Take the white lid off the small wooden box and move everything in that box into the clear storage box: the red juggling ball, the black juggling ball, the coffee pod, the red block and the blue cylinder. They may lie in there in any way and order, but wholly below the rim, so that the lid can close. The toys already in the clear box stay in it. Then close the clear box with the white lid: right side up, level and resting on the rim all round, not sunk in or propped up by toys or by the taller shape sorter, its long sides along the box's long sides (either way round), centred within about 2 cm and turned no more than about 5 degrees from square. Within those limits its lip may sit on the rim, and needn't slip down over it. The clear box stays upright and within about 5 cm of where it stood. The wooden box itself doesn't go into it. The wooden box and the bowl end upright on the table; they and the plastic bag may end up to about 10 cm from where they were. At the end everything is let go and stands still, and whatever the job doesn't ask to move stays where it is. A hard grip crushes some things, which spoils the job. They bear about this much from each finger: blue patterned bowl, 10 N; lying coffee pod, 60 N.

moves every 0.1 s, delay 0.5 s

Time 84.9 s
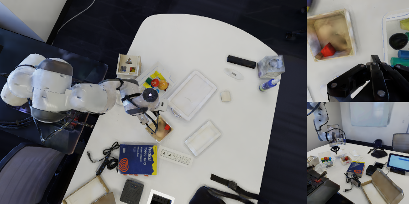C579 R501818297502600497448504585000e417672292

R519520476504503503500
R520521474504503503500
R521522473505504503500
R523523470505504503500
R519521476505503503500
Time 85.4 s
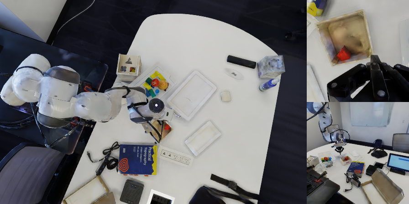C579 R509821285502600496454504588000e420678288

R517526481505502503500
R514528487505501503500
R512529491505501502500
R510528493505500502500
R508525495504500502500
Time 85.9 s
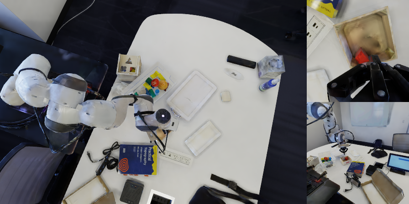C579 R516825273502600496459504591000e423686285

R507522496504500503500
R505519497504500503500
R505518498504500503500
R504516500504499502500
R500512502504499502500
